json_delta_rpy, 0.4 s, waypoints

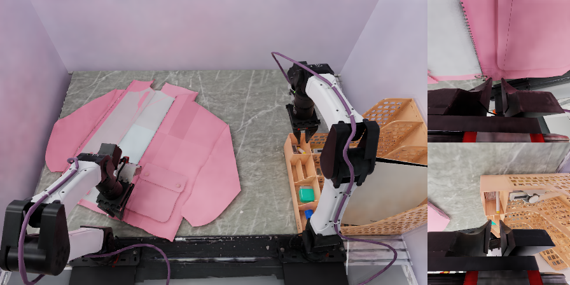R 320 -301 136, -2 -17 -98, 5 -98 17, 21. L 116 285 29, -5 -9 -100, -34 -94 10, 23. Camera -177 8 937, 52 -3 -86, -2 -100 2

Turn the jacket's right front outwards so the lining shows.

{"left": {"position": {"x": 9.5, "y": -1.4, "z": 13.7}, "rotation": {"roll": -0.9, "pitch": -2.4, "yaw": 0.0}, "grip": 0.00}}
